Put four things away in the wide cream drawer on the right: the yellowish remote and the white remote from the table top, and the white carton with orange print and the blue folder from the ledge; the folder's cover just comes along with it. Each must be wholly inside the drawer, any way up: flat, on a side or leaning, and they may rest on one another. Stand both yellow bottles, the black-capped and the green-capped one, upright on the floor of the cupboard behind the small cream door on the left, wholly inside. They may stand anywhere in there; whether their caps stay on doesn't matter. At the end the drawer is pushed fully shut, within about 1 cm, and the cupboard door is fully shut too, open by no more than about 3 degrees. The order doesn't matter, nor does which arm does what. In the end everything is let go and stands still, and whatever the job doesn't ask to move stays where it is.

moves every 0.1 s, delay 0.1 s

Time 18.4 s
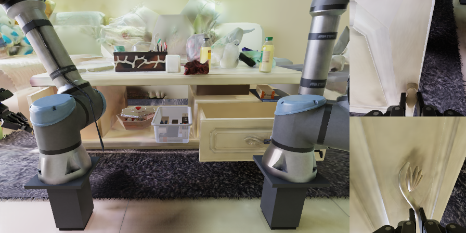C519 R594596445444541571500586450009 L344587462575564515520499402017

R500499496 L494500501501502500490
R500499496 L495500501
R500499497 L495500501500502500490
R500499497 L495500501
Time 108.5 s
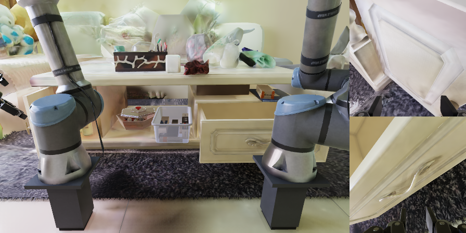C519 R602586431456575549567564463030 L331575475548574546569500428077

R537448531503491473500
R538433532506491470500
R535424529508492470500
R529424523509493473500
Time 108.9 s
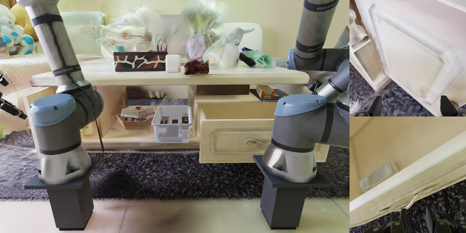C519 R610575437469582548582549469030 L331575475548574546569500428077

R521436515508495479500
R513455509505497486500
R507473505503498492500
R503486503502499496500
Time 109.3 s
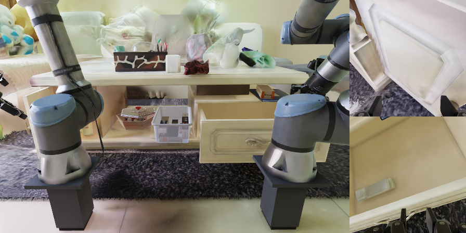C519 R616560442482584552591534476030 L331575475548574546569500428077

R502493502
R501497501
R500498501
hold
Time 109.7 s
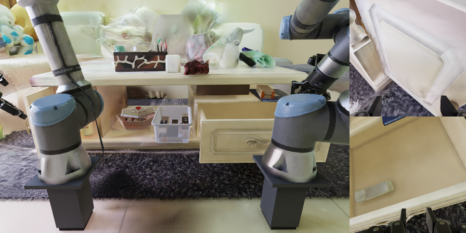C519 R616557442484584553592532478030 L331575475548574546569500428077

hold
R501502502500500499500
R506506508500500496500
R512512518502500492500
R518518531504499487500
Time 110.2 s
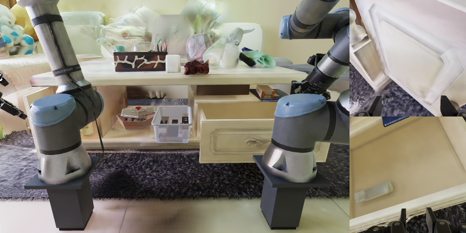C519 R617557443485583553593531478030 L331575475548574546569500428077

R521523544506499482500
R523524558509499479500
R520521571513499477500
R515515580517500476500
